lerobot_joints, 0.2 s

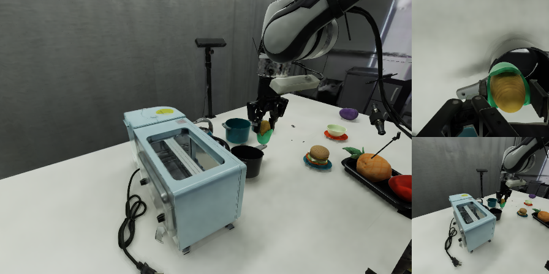R joints 21 28 -17 -103 13 129 11, 645 69 181, -2 4 -100, 23 97 3, 49. Camera 289 567 484, 70 -51 -50, -60 -80 -1
{"j1.pos": 21.0, "j2.pos": 27.8, "j3.pos": -17.4, "j4.pos": -102.7, "j5.pos": 12.8, "j6.pos": 128.8, "j7.pos": 10.9, "grip.pos": 58}

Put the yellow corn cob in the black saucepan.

{"j1.pos": 22.5, "j2.pos": 31.5, "j3.pos": -17.6, "j4.pos": -98.4, "j5.pos": 11.6, "j6.pos": 129.0, "j7.pos": 14.6, "grip.pos": 10}
